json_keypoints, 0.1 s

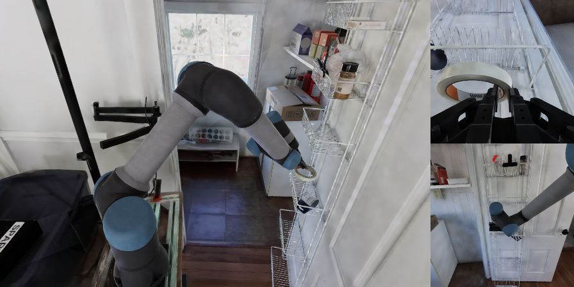R 654 423 46, 61 -11 -79, 22 97 4, 13. Camera 167 -381 672, 8 85 -53, 100 -8 2
{"arm": {"points": [581.3, 436.0, 139.9, 650.6, 406.8, 44.9, 658.0, 439.3, 46.2]}}

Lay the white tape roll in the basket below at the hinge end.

{"arm": {"points": [597.1, 431.9, 119.7, 665.0, 412.3, 22.2, 669.3, 431.8, 23.3]}}
